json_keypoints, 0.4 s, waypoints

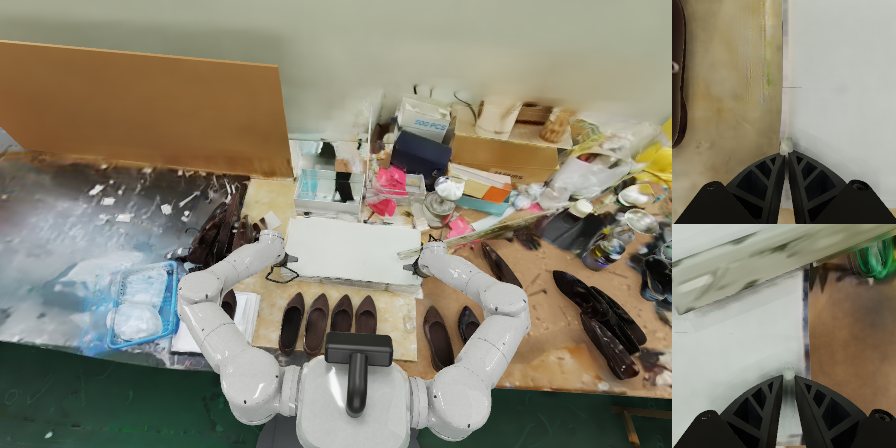R 507 -259 70, 23 1 -97, 0 -100 -1, 9. L 508 287 81, 24 0 -97, 0 -100 0, 8. Camera -88 36 1347, 53 3 -84, 8 -100 1
{"right": {"points": [479.4, -259.9, 187.3, 506.6, -244.6, 70.6, 506.8, -273.1, 70.3]}, "left": {"points": [479.2, 287.6, 197.9, 507.9, 273.2, 81.4, 507.9, 301.6, 81.3]}}

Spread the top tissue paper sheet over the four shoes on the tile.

{"right": {"points": [475.5, -243.5, 192.6, 502.8, -234.2, 75.7, 502.9, -254.2, 75.8]}, "left": {"points": [474.4, 302.0, 203.4, 502.7, 291.6, 86.8, 502.7, 311.6, 86.7]}}
